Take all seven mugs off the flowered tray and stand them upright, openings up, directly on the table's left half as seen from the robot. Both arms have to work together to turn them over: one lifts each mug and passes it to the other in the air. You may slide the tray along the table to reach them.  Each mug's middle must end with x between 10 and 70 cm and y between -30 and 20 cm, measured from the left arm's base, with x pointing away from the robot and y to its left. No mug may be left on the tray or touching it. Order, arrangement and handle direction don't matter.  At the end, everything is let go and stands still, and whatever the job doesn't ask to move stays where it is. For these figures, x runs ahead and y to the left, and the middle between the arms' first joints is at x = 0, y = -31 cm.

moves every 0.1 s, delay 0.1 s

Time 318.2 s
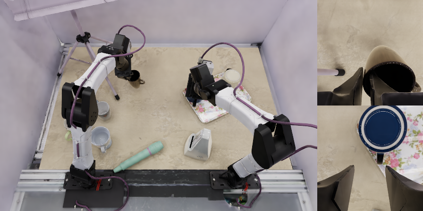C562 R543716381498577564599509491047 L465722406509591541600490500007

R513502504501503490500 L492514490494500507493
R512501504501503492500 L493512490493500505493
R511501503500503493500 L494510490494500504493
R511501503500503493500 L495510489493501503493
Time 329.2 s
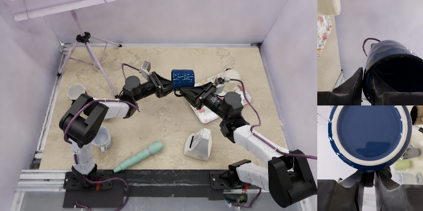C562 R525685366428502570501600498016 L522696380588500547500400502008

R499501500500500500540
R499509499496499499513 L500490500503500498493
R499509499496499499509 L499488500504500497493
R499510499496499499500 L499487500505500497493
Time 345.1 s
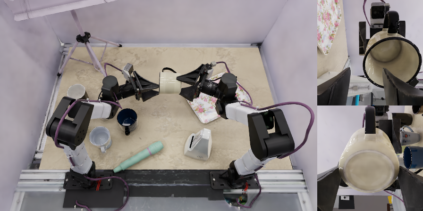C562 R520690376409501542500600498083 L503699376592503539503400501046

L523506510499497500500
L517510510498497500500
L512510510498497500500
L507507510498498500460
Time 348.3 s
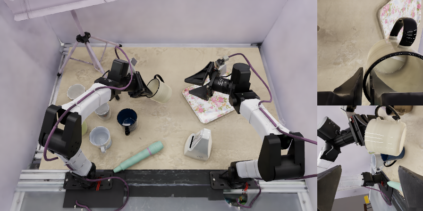C562 R532689373416527546532595504087 L492714379557570542577436501007

R522513494500504481500 L487506494501499526494
R522513493500503481500 L486510496500499526494
R522513493500503481500 L486512496500498527494
R522513492500503481500 L486512496500498527494
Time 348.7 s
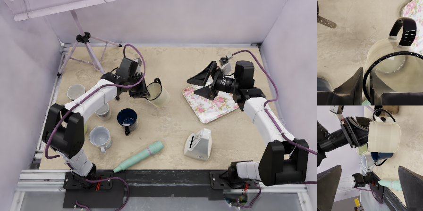C562 R536688373421537549544590505087 L489718378537583542592460499007

R522513492500503481500 L486510496501498526494
R519512492499502485500 L489504497501498519494
R517511493499502486500 L489503498501497515494
R515511494499501488500 L491501499502497512494
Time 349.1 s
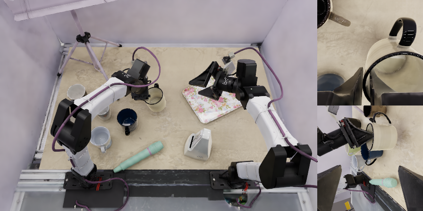C562 R539689372426545550554584504087 L487723377517589542598482498007

R514510495499501489500 L493500499502497511494
R513508495500501489500 L496500499502498510494
R512508495500501490500 L497499499501498508494
R512507495500501490500 L496499499501498507494
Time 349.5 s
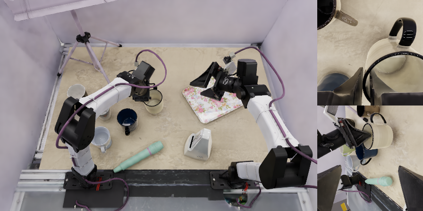C562 R541690371429549551558581503087 L486726377508590543600493498007

R512507495500501491500 L495499499501497508494
R511506495500500492500 L496497498501497506494
R509506495500500493500 L497495498501498504494
R509505495500500493500 L497492498
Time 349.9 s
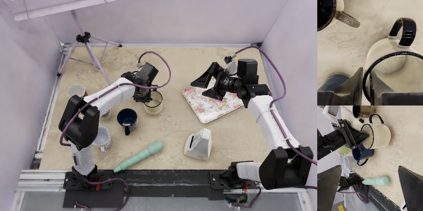C562 R542690371431551552561579503087 L485728377502590543600499498007

R508505496500500494500 L497491499
R508505495500499494500 L498491498
R507504496500499495500 L498491498
R505504497500499497500 L499491499
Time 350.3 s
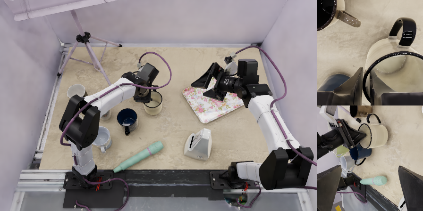C562 R543691370433553552564577503087 L485728377501590543600500498007

R503503498 L499492499
R502502499 L500493499
L501495499
L501495499
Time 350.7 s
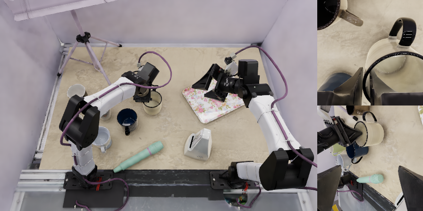C562 R543691370434555551565576504087 L484727377499591543600501499007

L501495500
L500495500
L500495501
L500497501
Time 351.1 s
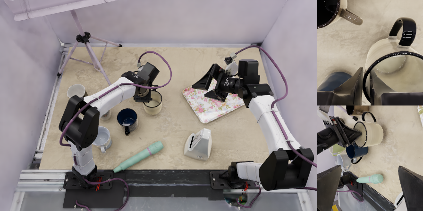C562 R543691370434555551565576504087 L485726377500590543600500500007

hold
hold
hold
hold
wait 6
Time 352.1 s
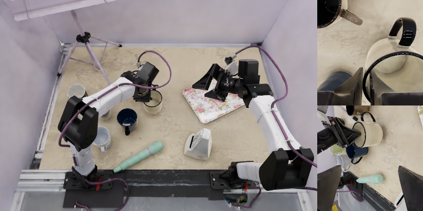C562 R543691370434554551565576504087 L485726377500590544600500500007

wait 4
L500506499
L500511498
L501516497498500501494
L500521497
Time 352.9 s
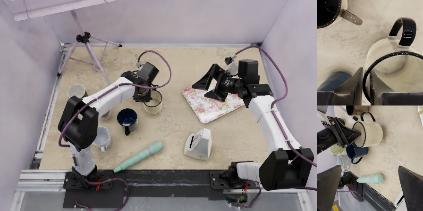C562 R543691370434554551565576504087 L485726377501590544600499500007

L500523496497500502494
L500525495496500502494
L499525495496500502494
L499524495496500502494
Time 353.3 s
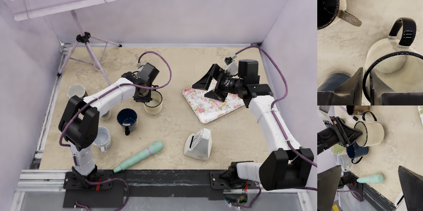C562 R543691370433554551565576504087 L485727377500590544600500500007

L499523495497500502494
L499523496497500502494
L499521496497500501521
L499520495497500501521
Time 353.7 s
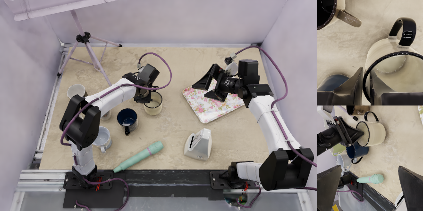C562 R543691370433554551565576504087 L485729378500590543600500500008

L499518495497500502519
L497519492496500502500
L495520489495500503500
L495521489494500503500
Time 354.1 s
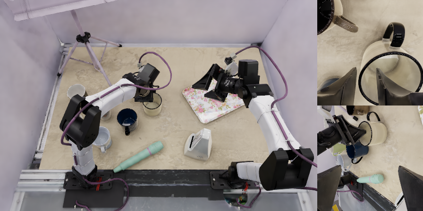C562 R543691370433554551565576504087 L486729379502589546600498500027

L494520489494500504500
L496511491495500503500
L497503493496500502500
L498487494497500502500
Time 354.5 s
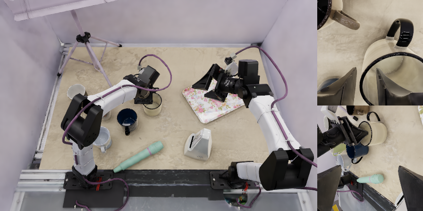C562 R543691370433554551565576504087 L485732378500590543600500500027

L498475494
L499458496
L500446499
L498446497
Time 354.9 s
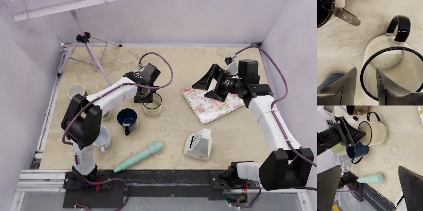C562 R543691370433554551565576504087 L486725378499591542600501500027

L496451494
L494463491
L493471490
L494480491
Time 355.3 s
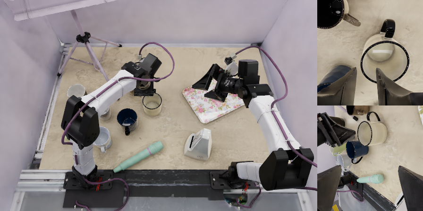C562 R543691370433554551565576504087 L486715378499591542600501500027

L495484493
L497485495
L499484497
L499484498
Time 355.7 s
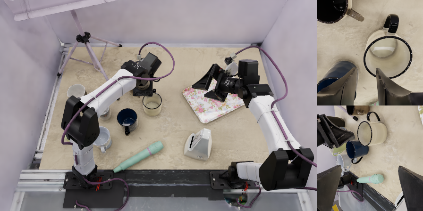C562 R543691370433554551565576504087 L485715377498592540600503500027

L500484498
L500486499
L499489498
L499493498
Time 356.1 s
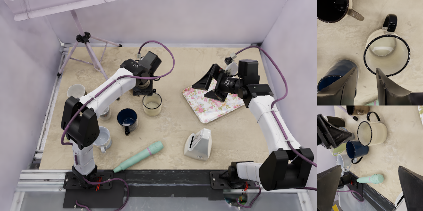C562 R543691370433554551565576504087 L485712377498591541600502500027

L499496499
hold
hold
hold
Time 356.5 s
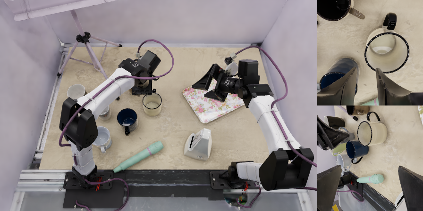C562 R543691370433554551565576504087 L485711376498591541600502500027

hold
hold
hold
hold
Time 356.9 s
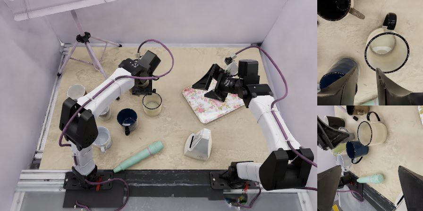C562 R543691370433554551565576504087 L485711376498591541600502500027

hold
hold
hold
hold
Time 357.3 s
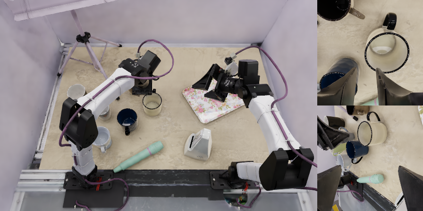C562 R543691370433554551565576504087 L485711376498591541600502500027

hold
hold
hold
hold
